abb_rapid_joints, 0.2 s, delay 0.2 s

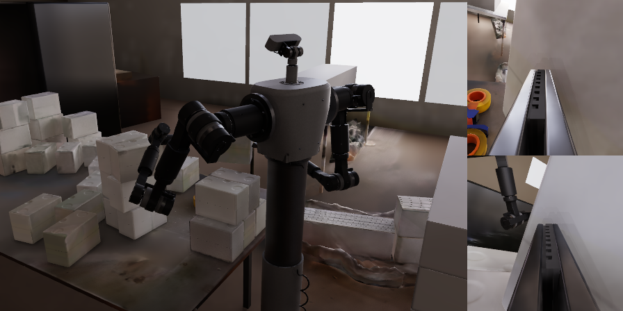R joints -101 93 104 -107 106 102 -101, 335 -139 432, 2 97 25, 94 -11 33, 0. L joints -116 -78 131 -103 -79 52 31, 519 31 452, 5 -98 -21, -96 -11 27, 0. Camera -1026 1155 1064, 72 -61 -34, -65 -76 0
T_ROB_R: MoveAbsJ [-101.3,93.5,104.3,-107.0,105.7,101.8,-101.4], vmax, fine, tool0;
T_ROB_R: g_MoveTo 0.0;
T_ROB_L: MoveAbsJ [-116.0,-78.0,131.4,-103.3,-79.2,52.3,30.6], vmax, fine, tool0;
T_ROB_L: g_MoveTo 0.0;

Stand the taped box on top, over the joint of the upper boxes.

T_ROB_R: MoveAbsJ [-113.8,101.8,92.1,-109.9,102.1,98.4,-129.5], vmax, fine, tool0;
T_ROB_L: MoveAbsJ [-114.4,-74.5,124.9,-102.7,-96.9,65.4,46.4], vmax, fine, tool0;
